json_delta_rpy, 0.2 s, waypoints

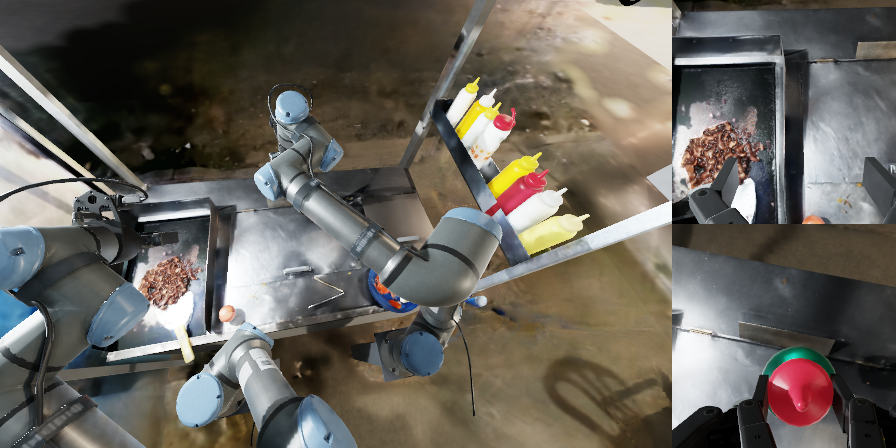R 661 17 340, 31 7 -95, 22 -98 0, 46. L 374 365 420, 49 1 -87, -1 -100 -1, 88. Camera 67 3 982, 46 -15 -88, -17 -98 8

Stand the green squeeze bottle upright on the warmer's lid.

{"right": {"position": {"x": -43.5, "y": 89.0, "z": -51.0}, "rotation": {"roll": 0.0, "pitch": -0.3, "yaw": 3.2}, "grip": 0.07}}
